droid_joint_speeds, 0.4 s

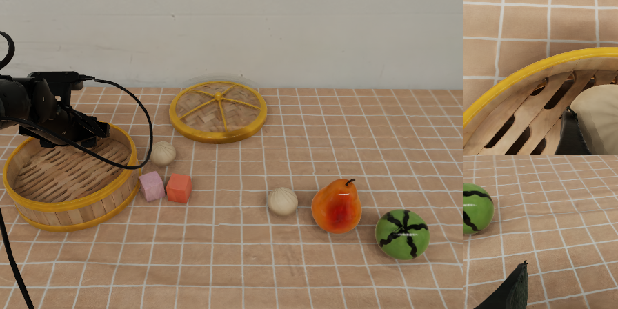R joints -1 2 2 -25 27 23, 169 -346 129, 89 -21 -40, -20 -98 6, 100. L joints 1 127 -97 0 26 0, 575 302 63, 60 2 -80, 1 -100 -2, 42. Camera 18 29 525, 74 -1 -67, -1 -100 1

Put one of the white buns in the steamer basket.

[0.00, 0.00, 0.00, 0.00, 0.00, 0.00, 0.00, 0.01, 0.04, 0.01, -0.03, -0.05, 0.04, 0.62]
